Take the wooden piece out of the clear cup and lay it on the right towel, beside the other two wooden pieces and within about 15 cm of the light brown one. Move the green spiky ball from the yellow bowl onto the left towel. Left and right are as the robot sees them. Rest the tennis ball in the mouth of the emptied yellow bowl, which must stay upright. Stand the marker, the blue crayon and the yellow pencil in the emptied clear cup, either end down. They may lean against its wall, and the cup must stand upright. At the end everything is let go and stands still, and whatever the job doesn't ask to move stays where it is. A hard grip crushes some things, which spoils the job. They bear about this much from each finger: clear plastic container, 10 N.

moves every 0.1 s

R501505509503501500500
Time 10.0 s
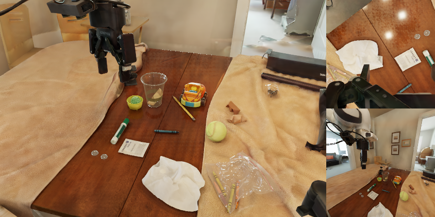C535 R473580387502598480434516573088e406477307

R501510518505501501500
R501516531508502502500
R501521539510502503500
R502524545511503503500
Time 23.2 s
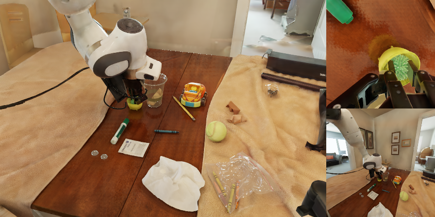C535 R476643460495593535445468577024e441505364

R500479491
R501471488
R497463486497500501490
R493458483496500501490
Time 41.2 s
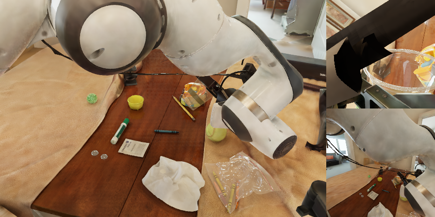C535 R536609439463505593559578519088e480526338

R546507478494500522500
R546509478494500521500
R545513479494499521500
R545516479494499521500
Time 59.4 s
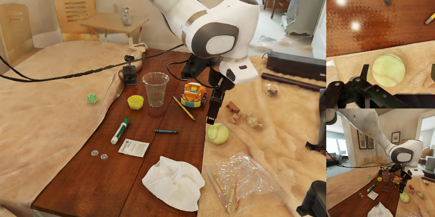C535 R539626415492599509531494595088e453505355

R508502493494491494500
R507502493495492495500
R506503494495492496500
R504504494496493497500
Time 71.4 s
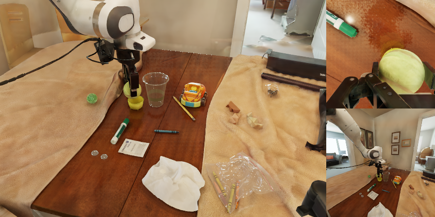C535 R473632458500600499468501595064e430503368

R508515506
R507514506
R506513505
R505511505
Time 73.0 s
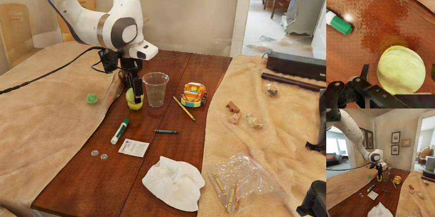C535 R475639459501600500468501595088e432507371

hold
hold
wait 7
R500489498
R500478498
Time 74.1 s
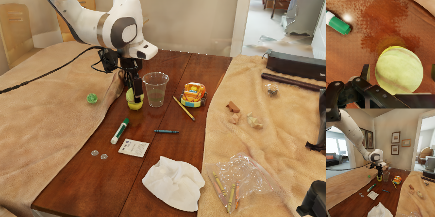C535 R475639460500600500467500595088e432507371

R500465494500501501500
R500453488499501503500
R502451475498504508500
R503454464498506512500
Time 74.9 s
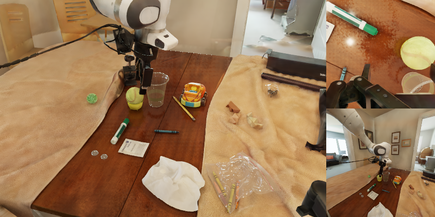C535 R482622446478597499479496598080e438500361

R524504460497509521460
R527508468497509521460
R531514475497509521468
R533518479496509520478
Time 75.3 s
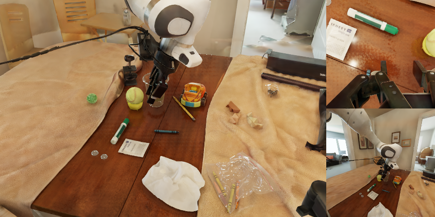C535 R490623436460592500488495599043e446502358

R535521481496509520488
R536522483496509520500
R535521485497508519500
R532518488497507517500
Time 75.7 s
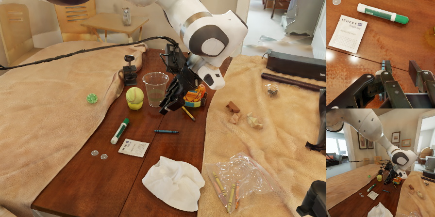C535 R501630427441581503500496600031e460515359

R527515491497506514500
R522512494497505512500
R518509496497504510500
R515507498497503508500
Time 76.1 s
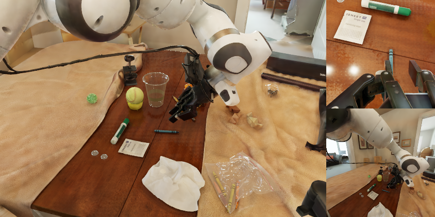C535 R508634424432573506505496600031e469526358

R512505498496503506500
R510504498496503505500
R509503498496504505500
R507501499496504504500
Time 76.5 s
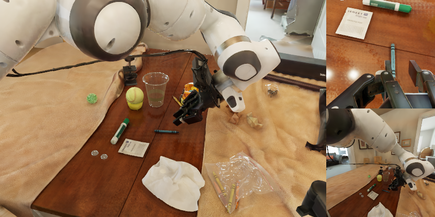C535 R511635423429570507506496600031e472533357

R507501498495504504500
R507501498495504504500
R505501499495503504500
R503500500495503503500
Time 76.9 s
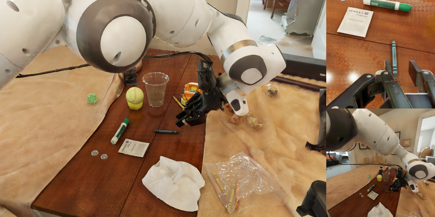C535 R513636422427568508507496600031e474537357

R501500501495503502500
R500499501495503501500
R499498501495503501500
R499497500495503501500
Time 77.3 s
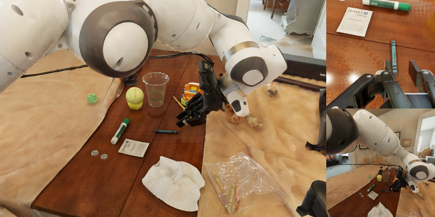C535 R513636422426567508508497600031e475538357

R500498500496502500500
R500500499497501500500
hold
R500502498
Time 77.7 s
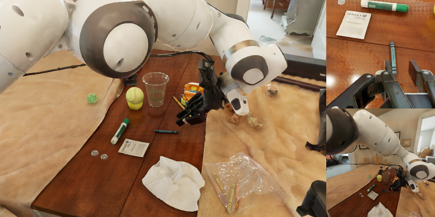C535 R513635423426567508510500599031e475539357

R500502498
hold
hold
hold
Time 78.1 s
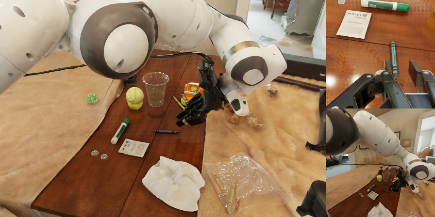C535 R513636422426567507510500600031e475539357

hold
hold
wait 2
R498507501
R497514501
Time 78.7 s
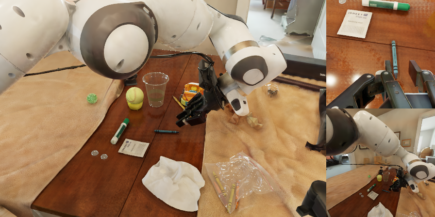C535 R513636422426567507509500600031e475539357

R496520502
R496524502
R498522503
R500518503
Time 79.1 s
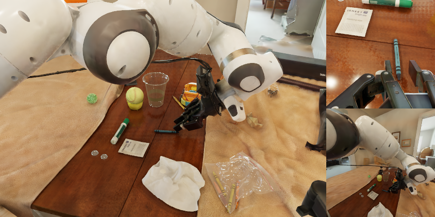C535 R511641422425566506509501600031e475542357

R500514504
R501512504
R500512503
R499512503
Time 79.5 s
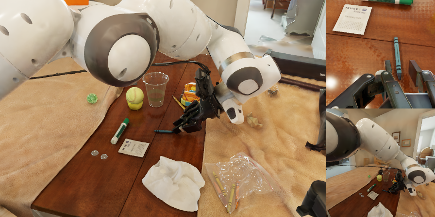C535 R510643422425566506510502600031e475543358

R498513502
R498513502
R497513501
R498511501
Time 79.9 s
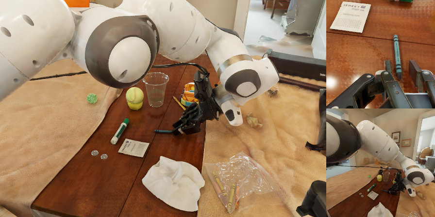C535 R510645423425566506510502600031e475544358

R498509500
R499507500502499498468
R499506500502499498468
R499505500502499498471
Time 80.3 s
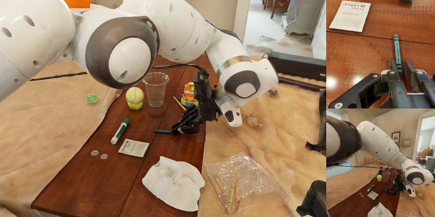C535 R510646423425566506510502600013e475544358

R499505500502499498482
R499504500501500499492
R499504500501500499493
R499504500500500499493
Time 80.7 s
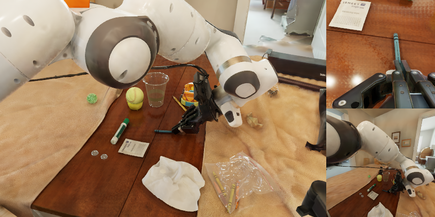C535 R510646423425566506509501600007e475543358

R499504500500500499493
R499504500
R499504500
R499504500
R499504500
R499504500
R499504500
R499504500
R499504500
R499504500
R499504500
R499504500
R499504500
R498493499
R497482499
R495470503501498494493
R494457508502496489493
R492450514503494482493
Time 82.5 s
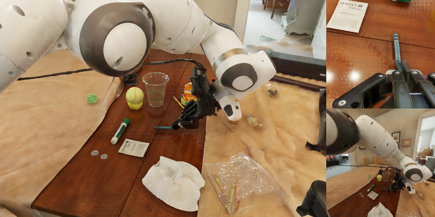C535 R510643425428569507508499600007e474539358

R489447518504491478493
R486448518504490476493
R485451517504490475493
R485454514504490475493
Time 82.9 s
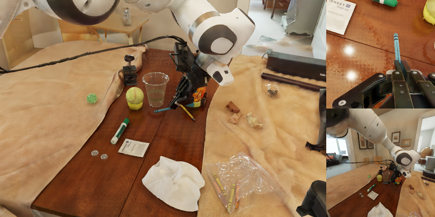C535 R508629436449586505496492600007e461519360

R487456513504490475493
R488457512505490475493
R489457513505490475493
R490458513505491475493
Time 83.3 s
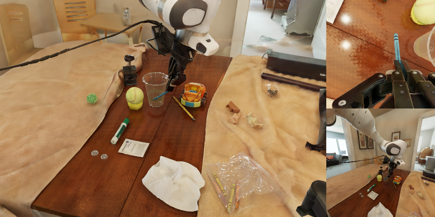C535 R506618444474596506482489598007e449505359

R490459514505491475493
R490460515505492475493
R491462516504493475493
R491465518505494475493
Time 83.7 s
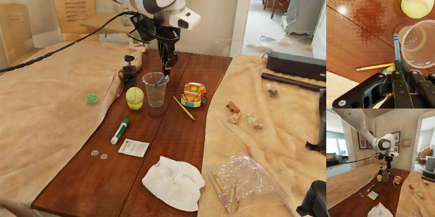C535 R503607452499599510467490594007e438497356

R492467519505494475493
R492473520505494476493
R493479518505495478493
R496485513504497483493
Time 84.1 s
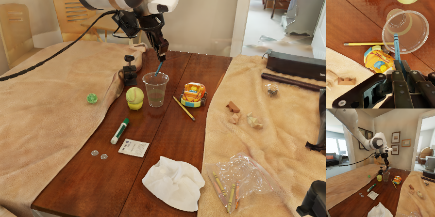C535 R500600461523596517456495590007e431493355

R498493510503499487493
R502497507502500490493
R504500506502501491493
R504501506502501492493
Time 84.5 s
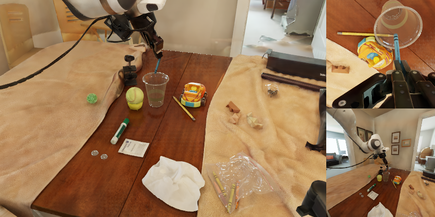C535 R498600465533592521451498587007e428492356

R505502506502501493493
R505503507502502494493
R507502505501503496493
R507503505501503496493
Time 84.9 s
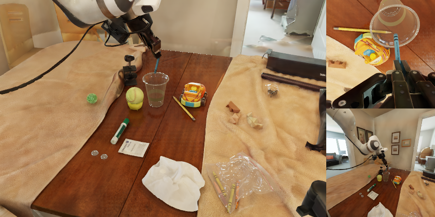C535 R497601467537590523450499586007e426493357

R507503506501502495493
R508502505501502496493
R508502503501503497493
R509501502501504498493
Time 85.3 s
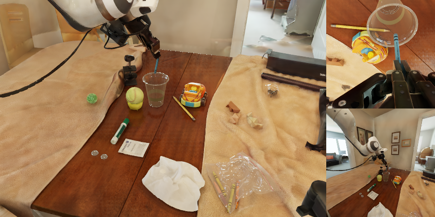C535 R497601468540589524448500586007e426493358

R510499500501504499493
R509499500501504499493
R509499500500504499493
R508499500500503499493
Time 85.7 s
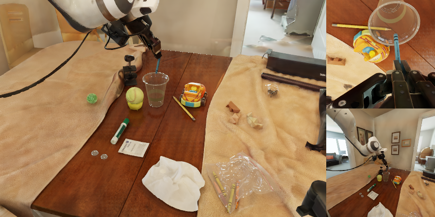C535 R498601468540588523450500587007e426493358

R505499502
R503500503
R502500503
hold
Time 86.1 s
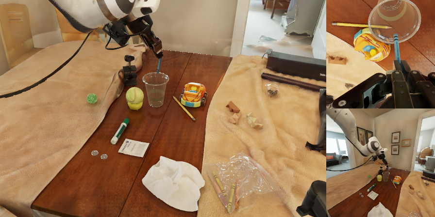C535 R499601468541588523451500587007e426494358

hold
hold
R500499498
R500499498
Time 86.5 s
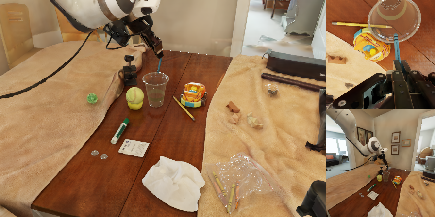C535 R499601469541588523451500587007e426494359

R499499498
R499499498
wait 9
R498509499
R498519499
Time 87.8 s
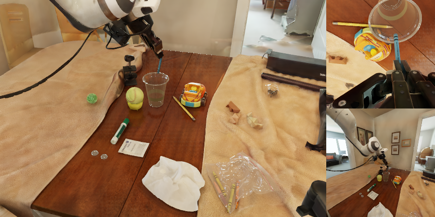C535 R499602468541588522451501587007e426494359

R498530500
R499538502
R500542505
R502543506
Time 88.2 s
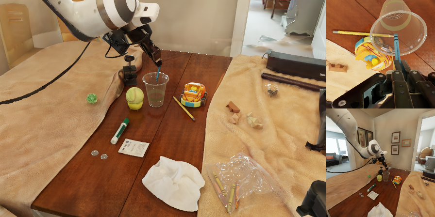C535 R498610467541589521451502587007e426496362

R503540506
R503536506
R503526506
R503521507503500500493
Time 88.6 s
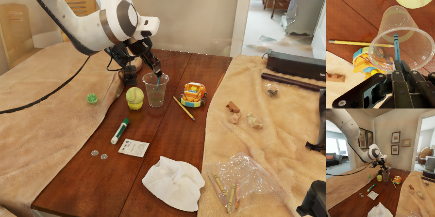C535 R498619467541589520451502587007e427500366

R503518507503500500493
R503515507503500499493
R504515506503500499493
R504515506503500499493
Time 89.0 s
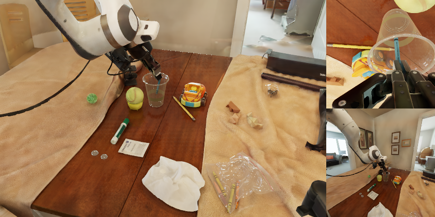C535 R498622467541589521451502587007e427502367

R503516506
R503515506
R503515506
R503514506
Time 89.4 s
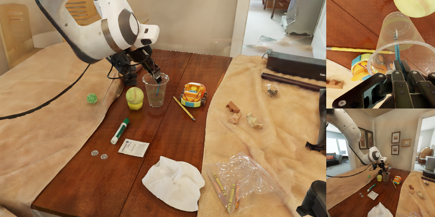C535 R498625466541589521451502587007e427503369

R503512506
R503509506
R503507507503500500514
R503506507503500500512
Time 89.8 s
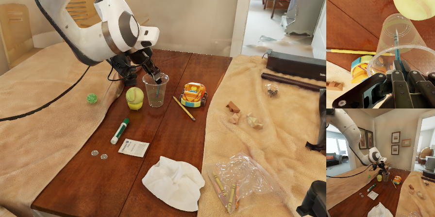C535 R498626466541589521451502587011e427504369

R503506507503500500512
R503506507
R503506505
R504505504
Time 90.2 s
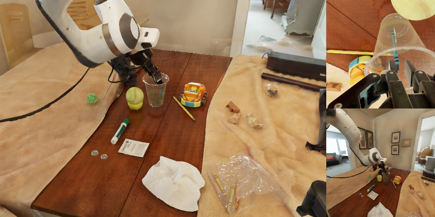C535 R498627467541588523451500587019e427504370

R503503503
R502500502
hold
hold
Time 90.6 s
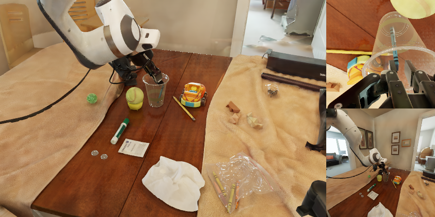C535 R498628468541588523451500587019e428505371

hold
hold
hold
hold
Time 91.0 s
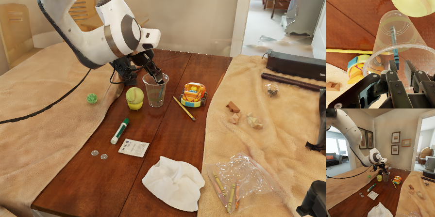C535 R499627468541588523451500587019e428505371

hold
hold
hold
hold
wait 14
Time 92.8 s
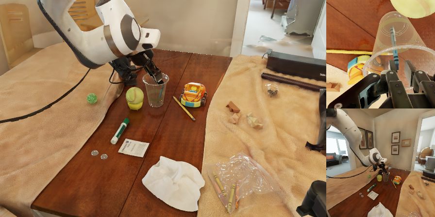C535 R498627468541588523451499587019e428504370

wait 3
R498490498
R496480497
R492469492498498501500
R487462487497497502500
R480472478492492505500
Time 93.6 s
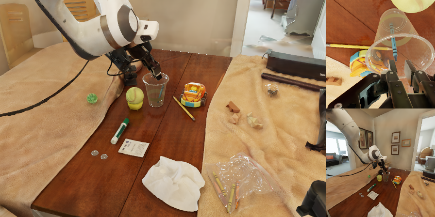C535 R496620467540589522450501586019e427500366

R475484471488488509500
R473497466485484512500
R473504464485482513500
R475507465485482513500
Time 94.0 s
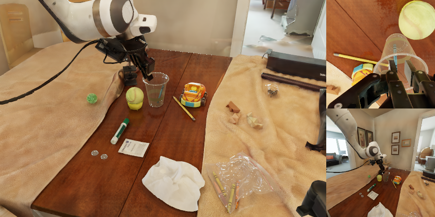C535 R488618457526596513437506577019e429494358

R475508466484482512500
R475510467484482512500
R476511469484482512500
R478514471485482513525
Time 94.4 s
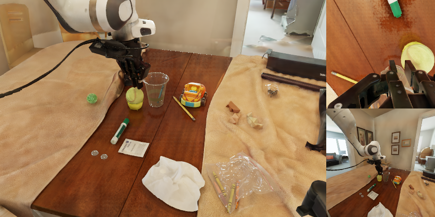C535 R479620447511599500422509562021e431493355

R480516473485482513525
R484520476484482513522
R487523481485483512512
R494521491489488508500
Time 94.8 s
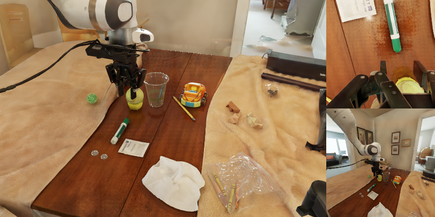C535 R471624437499599485411506545044e432493355

R498524497491491507500
R500525500492492506500
R501525501492493506500
R503523502493494506500
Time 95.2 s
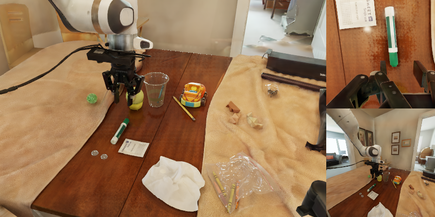C535 R468628433495597476406504535044e434496358

R504520504495496504500
R505518505495497503500
R505516505496498503500
R505516505496498502500
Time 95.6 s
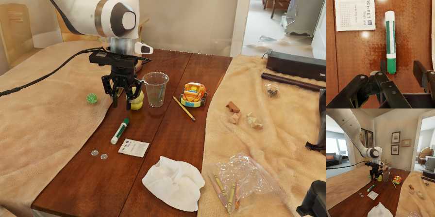C535 R467631432492595471405501530044e436499360

R505516504496498502500
R506516504496498502500
R507514505497499501500
R508512507
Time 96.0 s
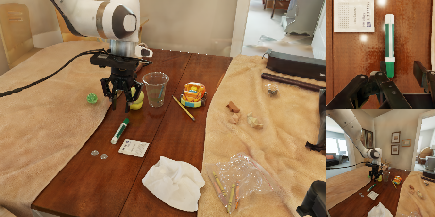C535 R466633431490594468404499527044e436500362

R509510507
R509509507
R509508507
R509508506
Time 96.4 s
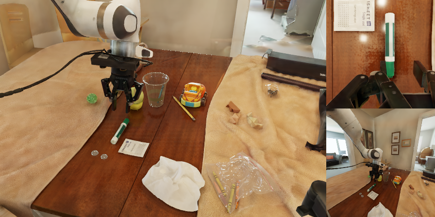C535 R467634432490594468404499527044e437501363

R509508506
R507507504
R505504502
R503501500
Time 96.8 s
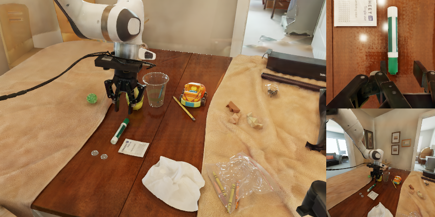C535 R468636433489594468404499528044e438503364

R501499499
R501497499
R500497498
R500498498
